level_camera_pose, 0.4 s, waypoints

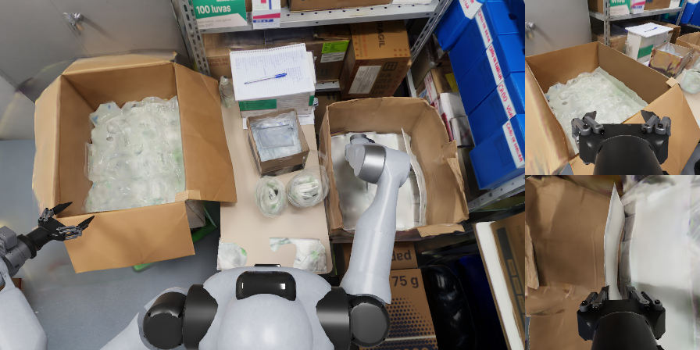R 542 1282 456, 77 64 -2, -64 77 -3, 34. L -570 1027 244, 41 60 69, 87 -4 -49, 90. Camera 1307, -2 95 33, 100 2 0
R636820364577564498436577497034 L357757311541560569587496451090

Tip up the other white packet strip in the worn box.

R638820364586552498448586498034
